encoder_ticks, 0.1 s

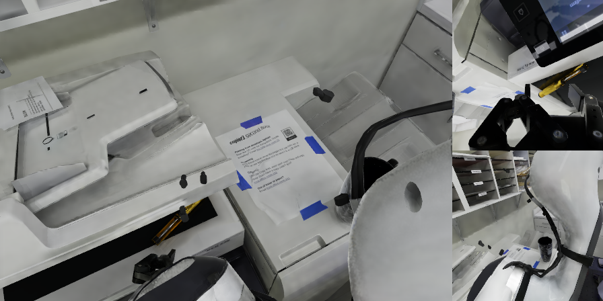R joints 10 12 39 -133 -61 123 135, 425 291 80, 47 -40 -79, 68 73 4, 60. Camera 235 333 692, 48 -30 -82, -53 -85 0
2166,2189,2489,536,1350,3450,3589,60

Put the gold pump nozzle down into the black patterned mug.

2222,2320,2448,646,1243,3379,3676,60
